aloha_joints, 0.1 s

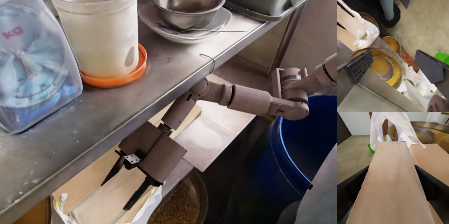R joints -60 99 56 -71 61 66 -61, 394 166 197, 0 87 -50, 100 0 0, 75. L joints -2 55 -54 -105 -117 138 50, 302 436 431, -4 -6 -100, -70 71 -1, 82. Camera 126 277 775, 46 -49 -74, -73 -68 0
[-0.036, 0.953, -0.937, -1.838, -2.050, 2.410, 0.876, 1.00, -1.044, 1.723, 0.977, -1.240, 1.057, 1.153, -1.068, 0.91]

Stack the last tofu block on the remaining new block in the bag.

[-0.036, 0.953, -0.937, -1.838, -2.050, 2.410, 0.876, 1.00, -1.044, 1.723, 0.978, -1.240, 1.056, 1.153, -1.068, 0.90]
